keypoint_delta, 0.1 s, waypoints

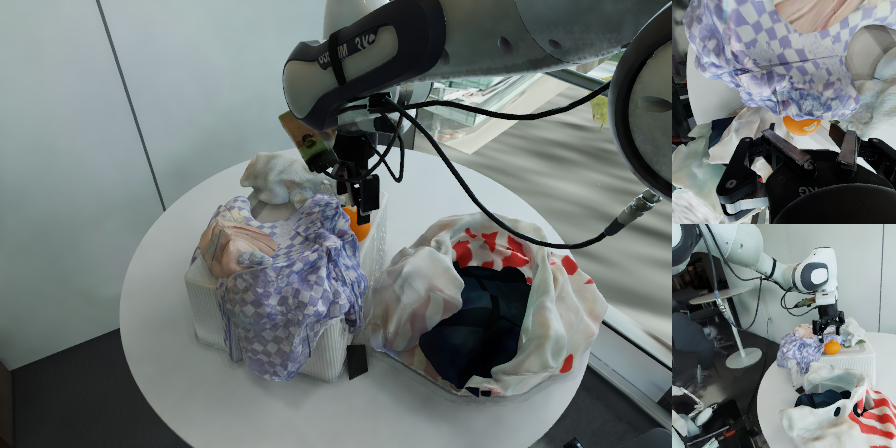R 28 475 608, 1 100 -1, -35 2 94, 88. Camera 706, 0 64 77, 100 0 0

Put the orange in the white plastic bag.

R496529504499502503496498502
